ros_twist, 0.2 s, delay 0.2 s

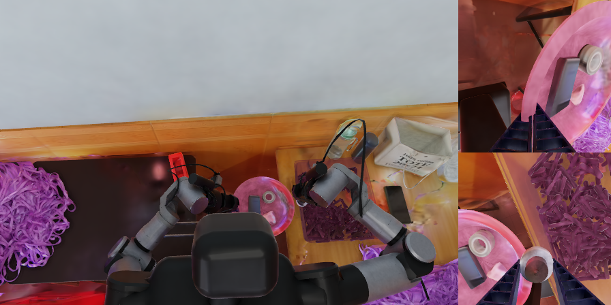R 323 -295 145, 20 7 -98, -33 -93 -13, 41. L 313 -56 81, 5 -56 -83, 7 -82 56, 4. Camera -15 -10 1331, 42 -2 -91, -5 -100 0

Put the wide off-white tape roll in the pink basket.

right_twist: {linear: {x: -0.020, y: 0.132, z: -0.033}, angular: {x: 0.12, y: 0.01, z: 0.27}}
right_gripper: {position: 0.000}
left_twist: {linear: {x: 0.000, y: 0.000, z: 0.000}, angular: {x: 0.00, y: 0.00, z: 0.00}}
left_gripper: {position: 0.000}
